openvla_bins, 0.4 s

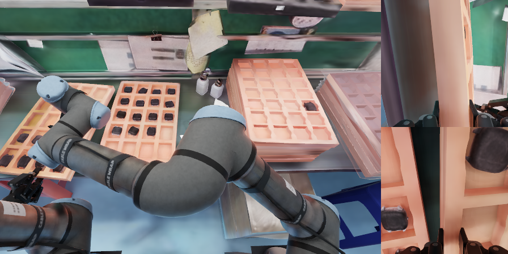R -433 -18 811, -15 29 94, -98 -19 -10, 21. L -576 176 708, 10 -67 74, 4 -74 -67, 34. Camera 774, 2 -55 -84

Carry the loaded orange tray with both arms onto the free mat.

111 131 135 130 125 122 0 117 134 133 128 125 122 0
